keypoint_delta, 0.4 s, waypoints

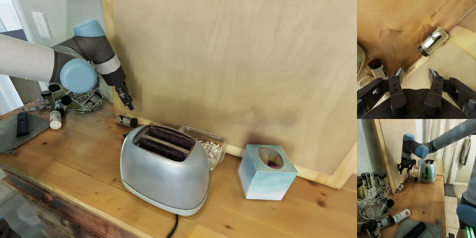R -173 380 640, 29 94 17, -34 -7 94, 51. Camera 526, 3 57 82, 100 -5 0

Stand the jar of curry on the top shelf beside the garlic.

R632554465482480415480527399
